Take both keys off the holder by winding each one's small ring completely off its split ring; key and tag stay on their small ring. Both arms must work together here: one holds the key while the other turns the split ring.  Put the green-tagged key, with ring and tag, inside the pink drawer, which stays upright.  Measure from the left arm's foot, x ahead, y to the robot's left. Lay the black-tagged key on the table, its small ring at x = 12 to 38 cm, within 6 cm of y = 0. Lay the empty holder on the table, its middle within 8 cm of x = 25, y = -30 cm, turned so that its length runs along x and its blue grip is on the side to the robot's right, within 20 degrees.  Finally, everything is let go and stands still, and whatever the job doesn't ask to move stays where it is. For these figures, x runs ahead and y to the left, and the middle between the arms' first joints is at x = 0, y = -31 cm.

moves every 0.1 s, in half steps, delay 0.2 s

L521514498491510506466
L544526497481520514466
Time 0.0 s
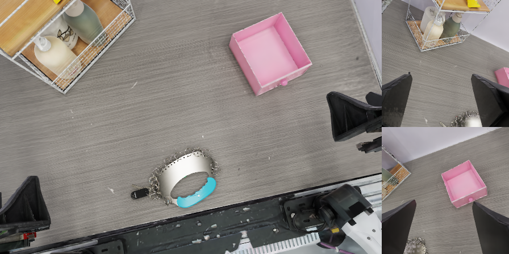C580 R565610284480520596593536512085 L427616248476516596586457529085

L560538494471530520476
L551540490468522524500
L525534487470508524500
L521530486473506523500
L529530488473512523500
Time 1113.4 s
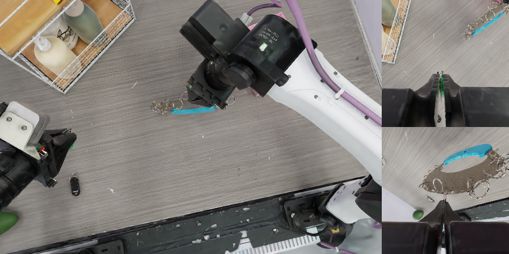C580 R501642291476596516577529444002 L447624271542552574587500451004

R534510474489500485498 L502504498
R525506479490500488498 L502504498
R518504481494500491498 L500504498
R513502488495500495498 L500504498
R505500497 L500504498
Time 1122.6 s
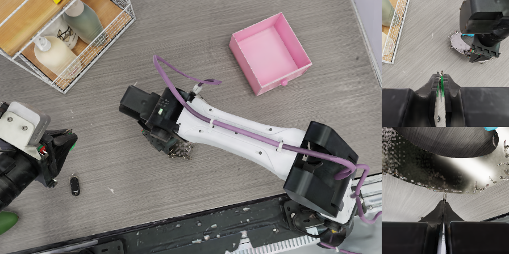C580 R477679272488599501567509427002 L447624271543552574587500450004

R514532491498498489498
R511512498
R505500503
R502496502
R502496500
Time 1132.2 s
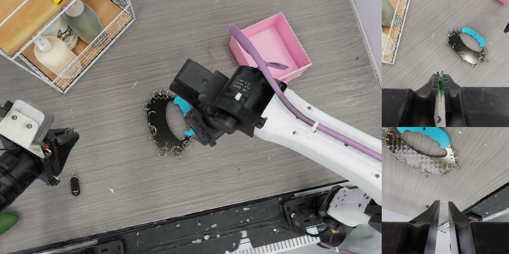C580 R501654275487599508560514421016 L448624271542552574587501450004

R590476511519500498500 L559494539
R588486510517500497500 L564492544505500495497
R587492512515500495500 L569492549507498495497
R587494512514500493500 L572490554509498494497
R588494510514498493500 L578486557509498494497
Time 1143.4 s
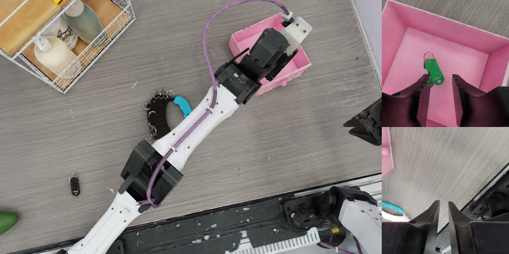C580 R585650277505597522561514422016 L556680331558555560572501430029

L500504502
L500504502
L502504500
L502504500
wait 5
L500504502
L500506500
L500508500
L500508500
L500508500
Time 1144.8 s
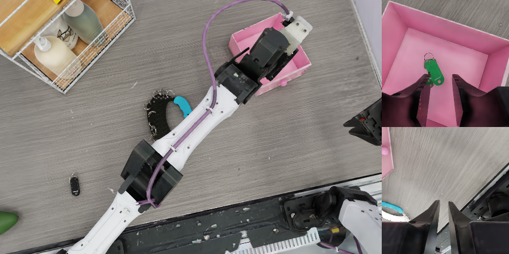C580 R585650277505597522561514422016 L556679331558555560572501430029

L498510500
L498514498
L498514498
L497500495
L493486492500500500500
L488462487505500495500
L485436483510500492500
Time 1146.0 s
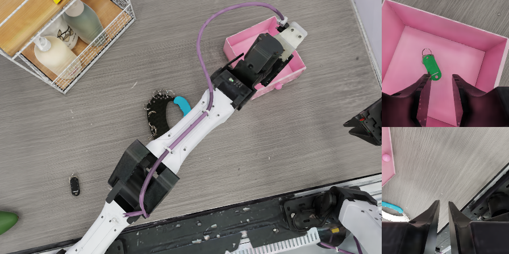C580 R585650277505597522561514422016 L552677327558555560572501430029

L467370483518496483500
L454360476515494485500
L435348470513490486500
L447368481513492488500
L434376476510490490500
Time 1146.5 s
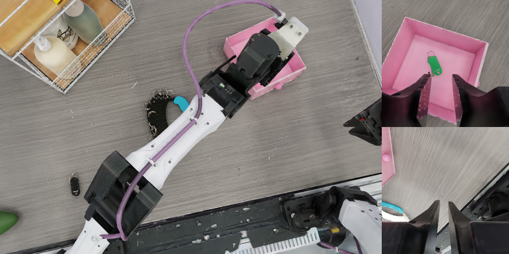C580 R585650277505597522561514422016 L549665324561549563572500430029

L419390467508488493500
L395404447502486498500
L384390441502484498500
L380376440502484498500
L380384438502482498500
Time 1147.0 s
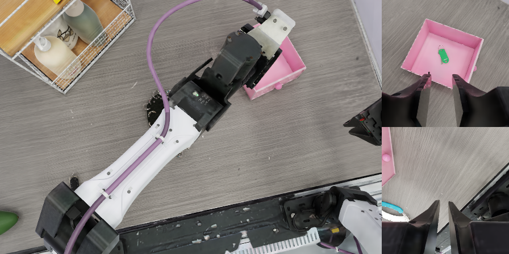C580 R585650277505597522561514422016 L535645317558546567576500435029

L379404434500484502500
L385442435495484505500
L394468439492486507500
L409486448492488507500
L411498448493488505500
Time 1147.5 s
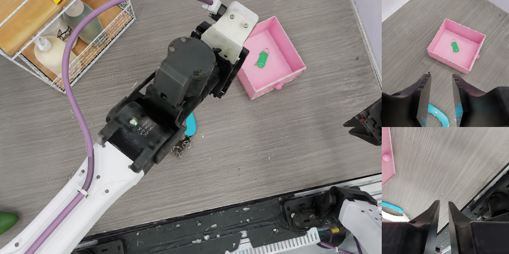C580 R585650277505597522561514422016 L515624306553542573581500441029

L409502446493488505500
L415502449495488503500
L415496449498488502500
L415496449500488502500
L420504452497490504500
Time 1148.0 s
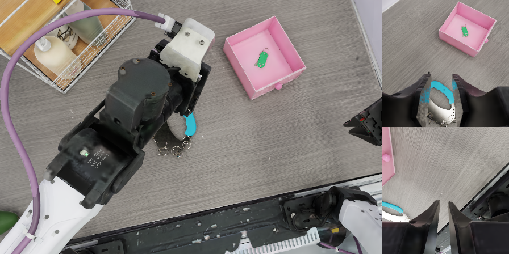C580 R585650277505597522561514422016 L500622298547546575585499447029

L417504450497490504500
L417504450497490504500
L422510451495492503500
L421510449495492503500
L421512447495492505500
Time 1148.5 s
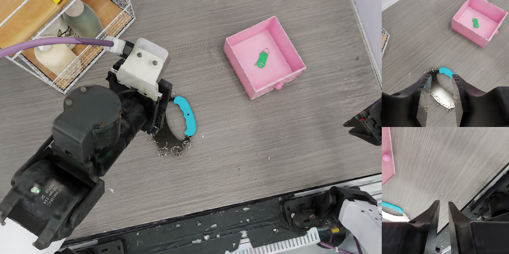C580 R585650277505597522561514422016 L487621291542547578588499453029

L427518448495494505500
L426516445495496505500
L424516443495496505500
L432520447494498507500
L430520444492498507500
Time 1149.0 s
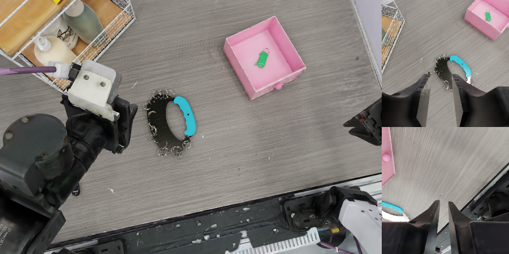C580 R585650277505597522561514422016 L470619283535547581592499461029

L430522444492500507500
L435526448492500507500
L443526449492502507500
L457526454492504507500
L462526459492506507500
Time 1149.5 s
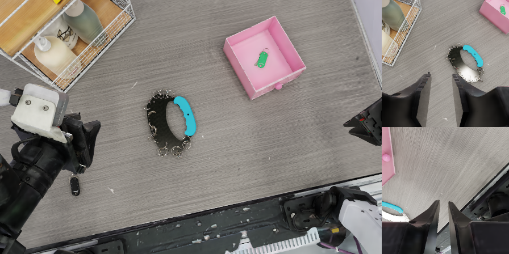C580 R585650277505597522561514422016 L455619275528548583595499469029

L470528467492506507500
L480526469493506505500
L485524472493508505500
L487524477493506505500
L486522479495506505500
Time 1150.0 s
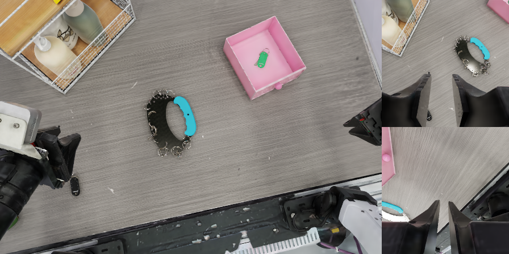C580 R585650277505597522561514422016 L447619270525549583596499471029

L490520479495506503500
L494518482497508504500
L494518482497506504500
L494518482495506503500
L495518485495506503500
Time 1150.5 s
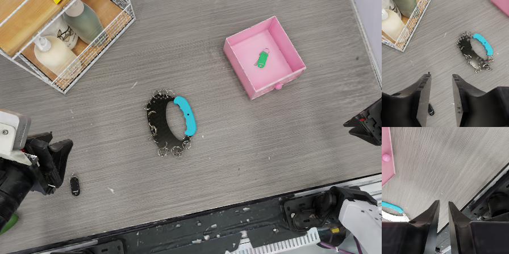C580 R585650277505597522561514422016 L444619268524551583596499472029

L499518487495506503500
L504516491498508502500
L506514491500508502500
L504514493500506502500
L504514493500506502500
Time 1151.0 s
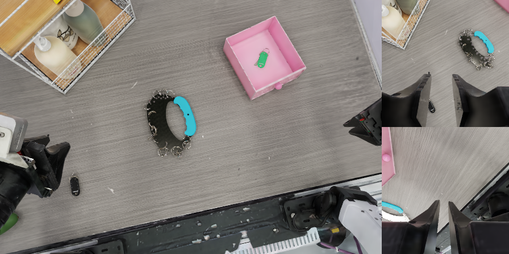C580 R585650277505597522561514422016 L443620267524552582596499472029

L503512495
L502508498
L500504500
hold
hold
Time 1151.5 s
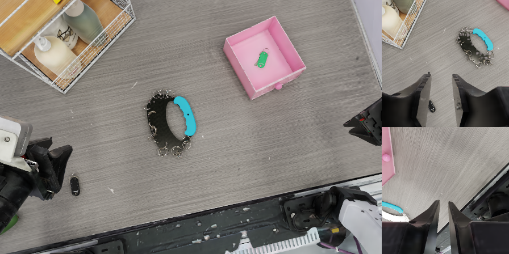C580 R585650277505597522561514422016 L443621266526552581595500470029

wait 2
L507500504
L512500509500502500500
L530504521500506500500
L544506532500508500500
L562514546502510500500
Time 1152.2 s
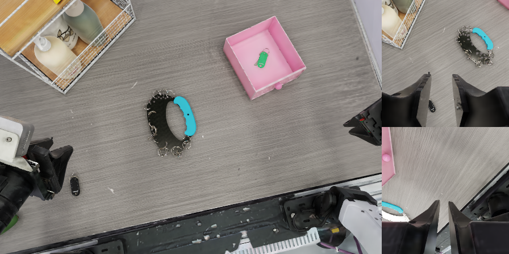C580 R585650277505597522561514422016 L443622266526552581595500469029

L568520555502508498500
L557520551502504498500
L556520553503504496500
L558514555507504495500
L564518554507508495500
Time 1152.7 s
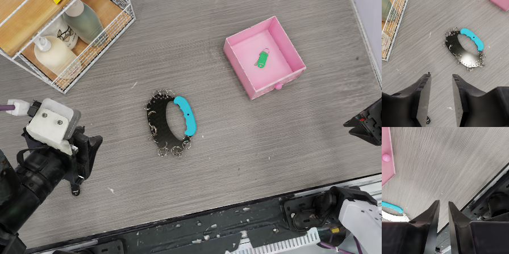C580 R585650277505597522561514422016 L456627272535555576591501458030

L568528555505510495500
L570532556507512495500
L570530556507512495500
L572534554507514495500
L574534555508516493500
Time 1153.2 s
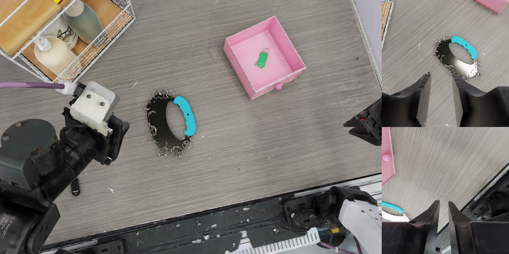C580 R585650277505597522561514422016 L467634280542555572586500449030

L575534553509518494500
L578538549509520494500
L580538548509522494500
L580540546509524494500
L580542546509526494500
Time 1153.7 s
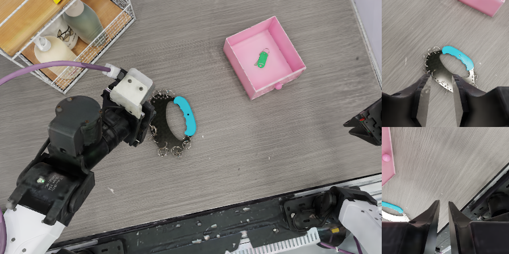C580 R585650277505597522561514422016 L479645288550555567581499441030

L580542546509526496500
L583538544511526494500
L584534546511526494500
L587524551516528493500
L585512555516526491500
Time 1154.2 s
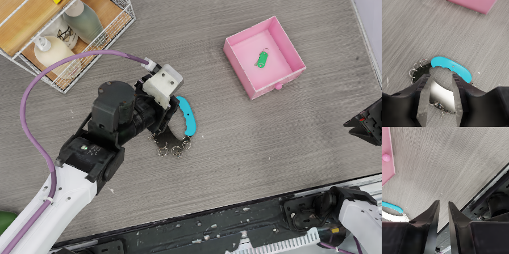C580 R585650277505597522561514422016 L490660295558556559572497431030

L586512555516526491500
L587514553516526491500
L584514548514524491500
L584520546514524493500
L587522545512524492500
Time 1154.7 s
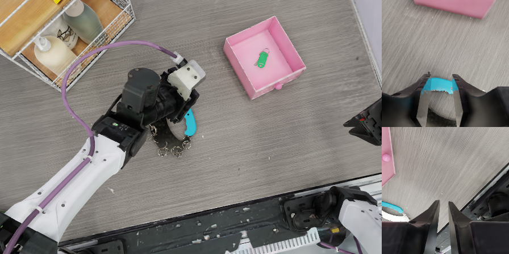C580 R585650277505597522561514422016 L500669302565555552564497423030

L579514541512522492500
L581516542511522494500
L583520542509520494500
L572510538509516494500
L573512534509516494500
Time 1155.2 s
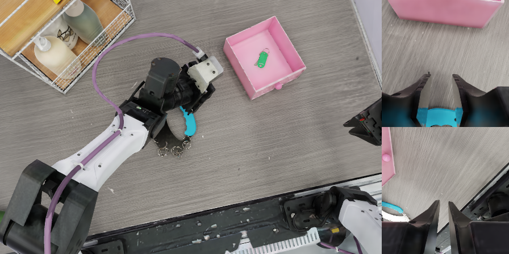C580 R585650277505597522561514422016 L512679309572553544554497416030

L571514531507514495500
L574506536507512495500
L571506531507510495500
L559502519503508496500
L552498515502506498500
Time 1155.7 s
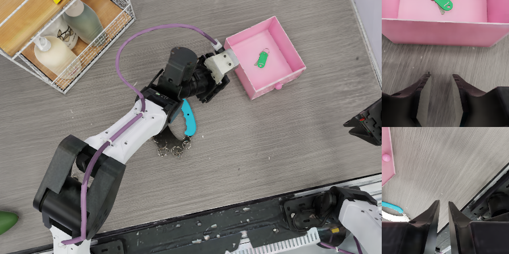C580 R585650277505597522561514422016 L522685317576551541548499412030

L548496516
L546494514
L545498511
L541502511
L539504508
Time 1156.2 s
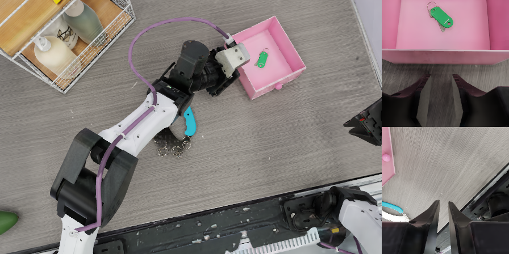C580 R585650277505597522561514422016 L528684321578549540546500411030

L535504507
L530504504
L529502506
L529500506
L531500509
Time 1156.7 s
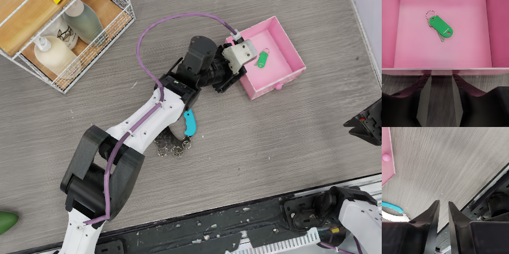C580 R585650277505597522561514422016 L532685323578549539545500411030

L533500507
L530498504
L524498501
L520498500
L520498500
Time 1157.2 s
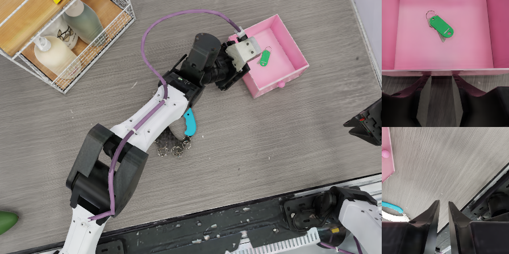C580 R585650277505597522561514422016 L534685324578549539544500410030

L520498500
L520498500
L518498500
L513500497
L504500499
hold
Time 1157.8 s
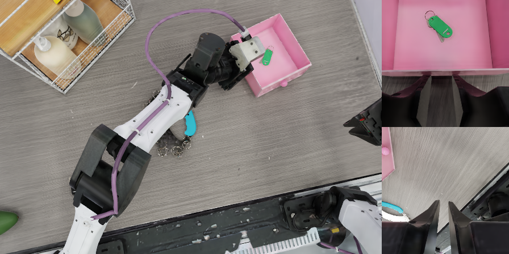C580 R585650277505597522561514422016 L536685324578549539545501411030

hold
hold
L487500495
L476498487
L458496475
L440490465
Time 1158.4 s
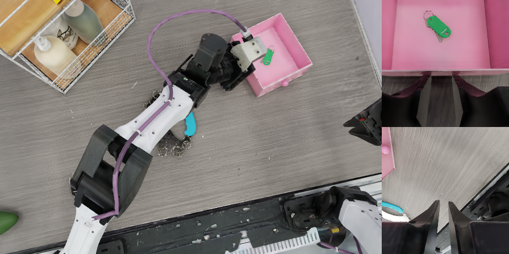C580 R585650277505597522561514422016 L537685324578550539545500411030

L428450462505500497500
L419434458
L432430473507500495500
L432406473512502492500
L430392465514504493500
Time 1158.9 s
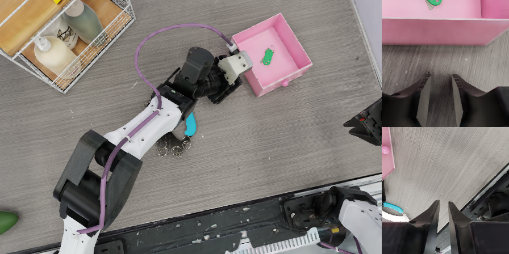C580 R585650277505597522561514422016 L527688315575554537546496412030

L415382449511506494500
L405370447513506495500
L401372444511506496500
L401386436507508497500
L401402428502508500500
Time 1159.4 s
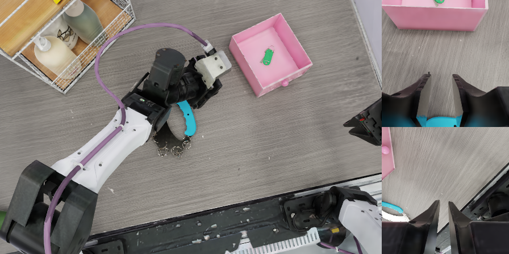C580 R585650277505597522561514422016 L514671309576550540548498412030

L400416422498508502500
L397424415497508504500
L396430411495508503500
L397438409495510503500
L399444407493510503500
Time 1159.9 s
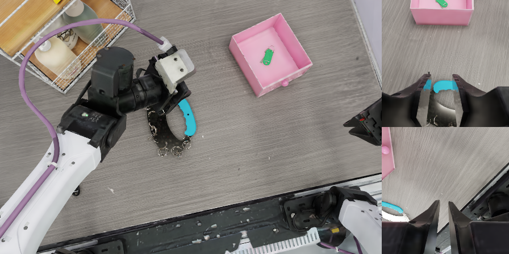C580 R585650277505597522561514422016 L496649300577547543549501413030

L406458411493510503500
L415466410491510502500
L436476423494512501500
L454484435494512501500
L472486449496512499500
